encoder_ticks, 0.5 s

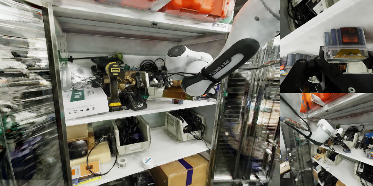R joints 21 18 -25 -107 -50 146 84, 731 -101 350, 48 -53 -71, 74 67 0, 64. Camera 158 451 541, 86 -46 -21, -47 -88 1
2291,2248,1759,834,1475,3712,3006,64

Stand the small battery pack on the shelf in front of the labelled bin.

2293,2253,1758,839,1453,3710,3027,23
